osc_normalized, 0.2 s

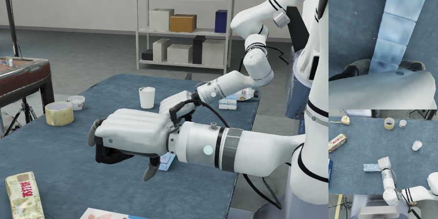R 354 -29 21, -1 1 -100, 96 27 0, 46, tips 0 94 127, -11 133 144, -16 84 81, -32 81 71, -50 77 73. L 335 384 179, 40 -53 -75, 89 3 45, 98, tips 14 72 137, 26 159 141, 29 87 84, 40 81 67, 53 86 53. Camera 107 864 474, 28 -89 -36, -96 -30 0

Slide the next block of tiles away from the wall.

[0.002, -0.041, 0.000, 0.000, 0.000, 0.000, 0.23, 0.000, 0.000, 0.000, 0.000, 0.000, 0.000, 0.000, 0.000, 0.000, 0.000, 0.000, 0.000, 0.000, 0.000, 0.000, 0.000, 0.000, 0.000, 0.000, 0.000, 0.000, -1.00, 0.000, 0.000, 0.000, 0.000, 0.000, 0.000, 0.000, 0.000, 0.000, 0.000, 0.000, 0.000, 0.000, 0.000, 0.000]
